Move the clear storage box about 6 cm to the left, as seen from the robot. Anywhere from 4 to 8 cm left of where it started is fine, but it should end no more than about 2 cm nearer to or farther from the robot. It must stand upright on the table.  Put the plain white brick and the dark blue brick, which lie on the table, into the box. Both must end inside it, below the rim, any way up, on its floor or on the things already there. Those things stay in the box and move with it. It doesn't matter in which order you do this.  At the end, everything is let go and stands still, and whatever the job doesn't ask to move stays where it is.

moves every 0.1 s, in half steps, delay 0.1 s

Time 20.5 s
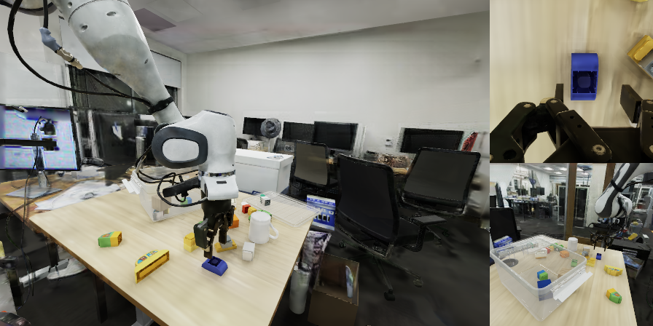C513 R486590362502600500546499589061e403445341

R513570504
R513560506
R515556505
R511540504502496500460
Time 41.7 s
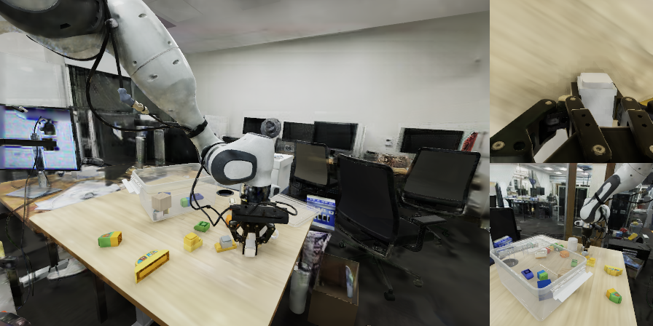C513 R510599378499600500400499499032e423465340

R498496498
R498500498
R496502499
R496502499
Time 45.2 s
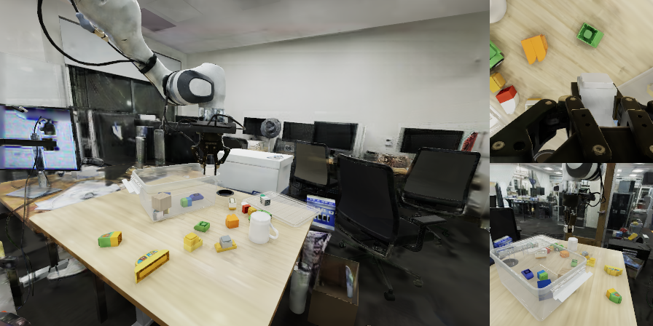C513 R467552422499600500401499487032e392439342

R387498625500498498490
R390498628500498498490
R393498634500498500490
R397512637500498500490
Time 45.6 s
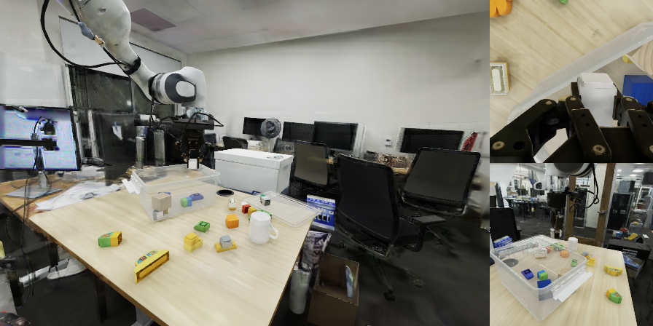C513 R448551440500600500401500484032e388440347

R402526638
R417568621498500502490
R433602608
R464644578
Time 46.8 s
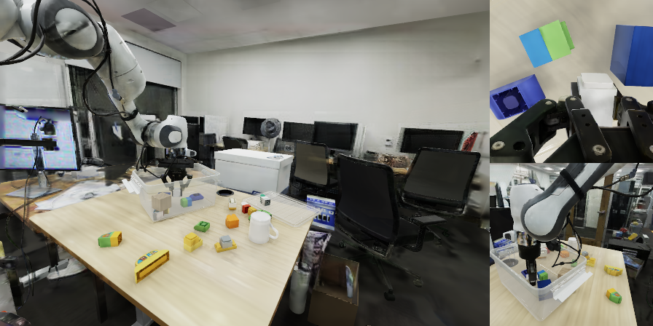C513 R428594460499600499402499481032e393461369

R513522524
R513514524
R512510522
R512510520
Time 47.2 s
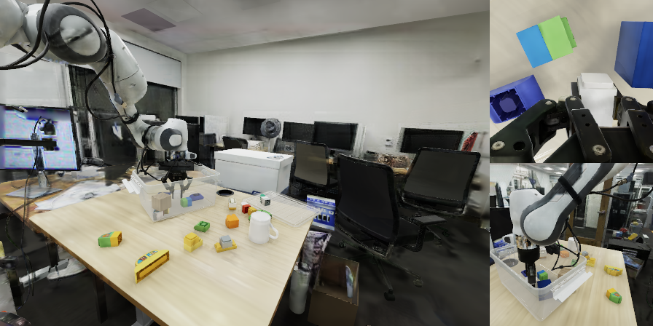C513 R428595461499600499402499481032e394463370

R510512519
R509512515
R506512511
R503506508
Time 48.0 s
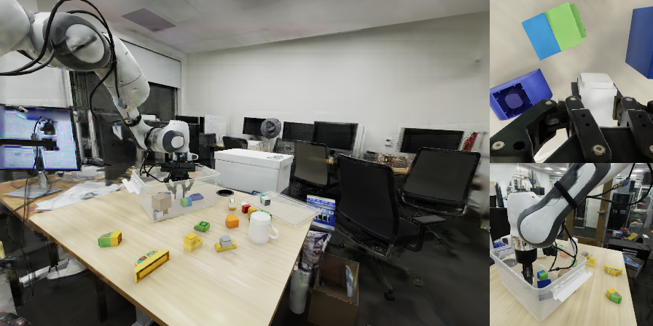C513 R430597464500600500401500483032e395466372

R497496496
R497496496
R499496496
R499496496
R499496496
R499498496
R499498496
R499498496
R499498496
R499498496
R499498496
R497498496
R497498496500500500514
R497498496500500500511
R499484496500500500511
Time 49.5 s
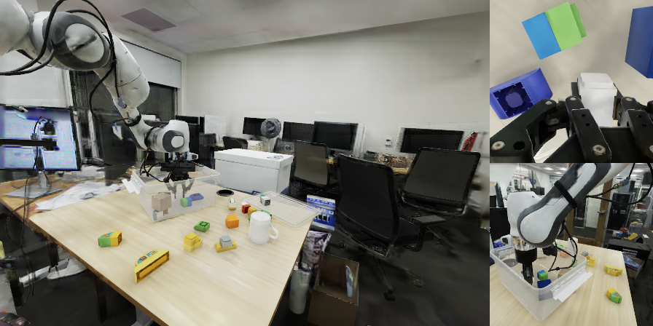C513 R430597463500600500402500483039e394465371

R500472498
R500436498
R499404496
R497362494
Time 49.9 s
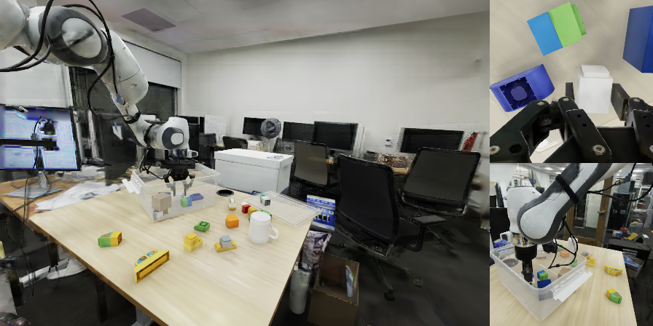C513 R430591464501600501402501483043e393462369

R493332493
R488326492499500504511
R482332493499500506511
R482362493499500508534
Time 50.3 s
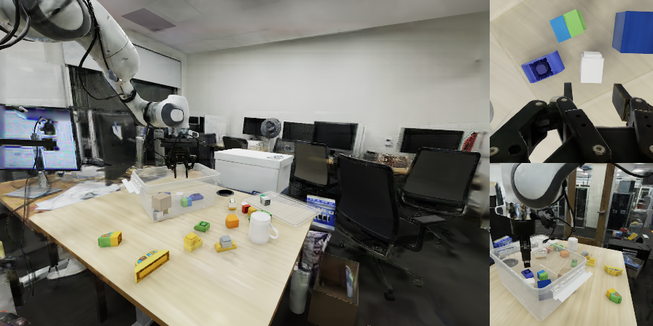C513 R432565464504600500402504483054e389452363

R483390495502498510525
R486426501502498510532
R489452504502496510522
R489478506500496510512
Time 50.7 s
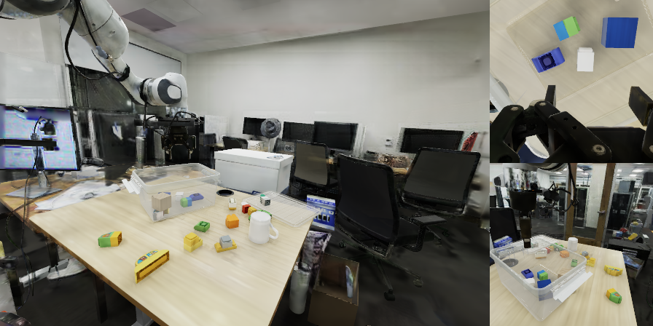C513 R431550462504600500401504484086e385446358

R488492510500496510500
R488500512502496510500
R488500514502496510500
R490500514502496510500
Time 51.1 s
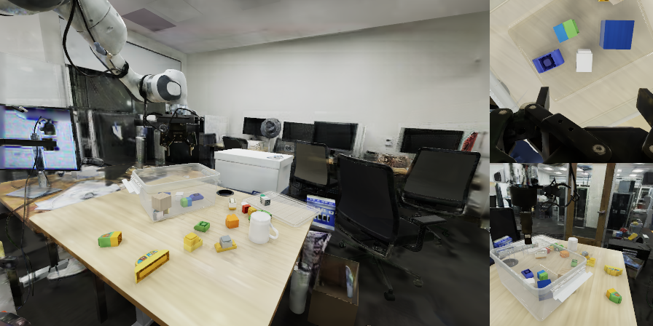C513 R431549461504600499401504484088e385445357

R490500514502496510500
R494500513501496508500
R498504513501496506500
R500506510
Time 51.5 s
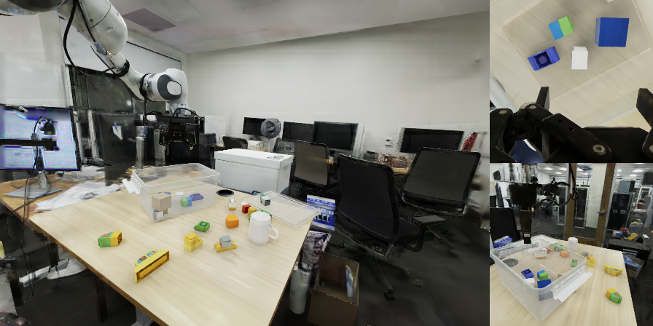C513 R430548462501600500401501483088e386445357

R501508508
R501506504
hold
hold
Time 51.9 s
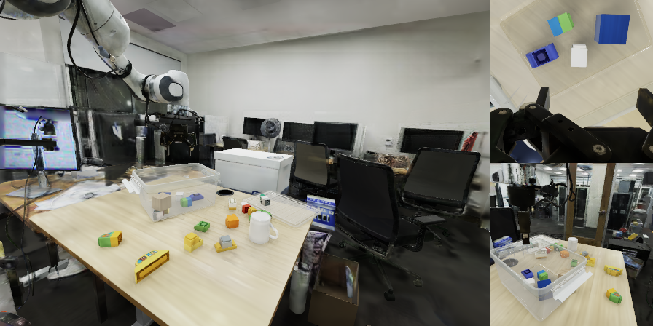C513 R430549463500600500402500482088e387446358

R500496498
R500496498
hold
hold
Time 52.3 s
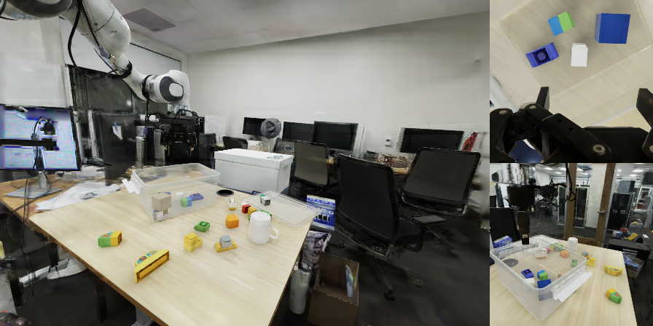C513 R430549464500600500402500482088e387446358

hold
hold
hold
hold
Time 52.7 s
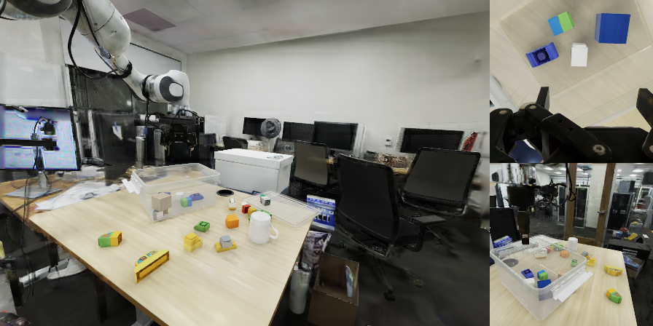C513 R430549464500600500402500482088e387446358

hold
hold
hold
hold
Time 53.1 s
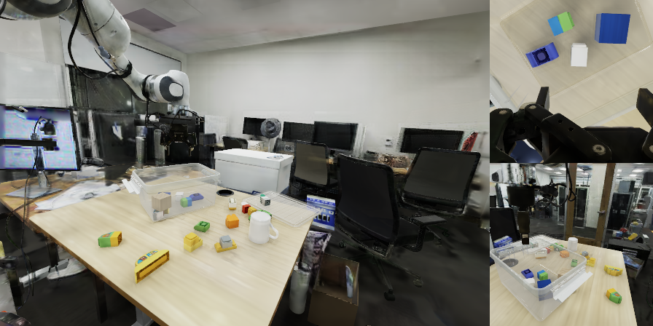C513 R430549464500600500402500482088e387446358

done
